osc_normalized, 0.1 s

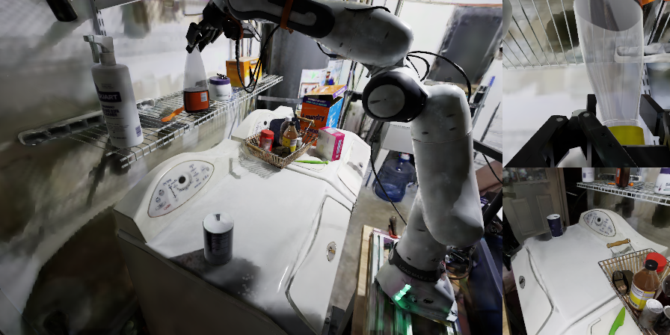R 805 -65 526, 68 -5 -73, 8 100 1, 43. Camera 260 658 619, 34 -78 -52, -90 -43 5

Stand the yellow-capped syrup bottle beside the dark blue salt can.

[0.000, 0.000, 0.000, 0.000, 0.000, 0.000, 0.94]
